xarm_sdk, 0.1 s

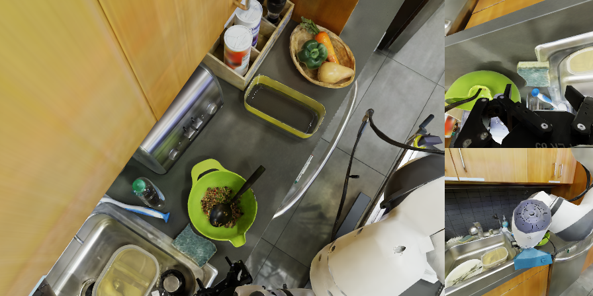R 401 359 80, 61 -28 -74, 38 92 -5, 87. Camera 407 307 1194, 13 -21 -97, -85 -53 0
arm.set_servo_cartesian([401.1, 359.1, 79.6, -176.5, 41.9, 160.1])
arm.set_gripper_position(850)

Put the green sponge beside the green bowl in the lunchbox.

arm.set_servo_cartesian([402.9, 360.8, 76.6, -176.5, 42.2, 159.8])
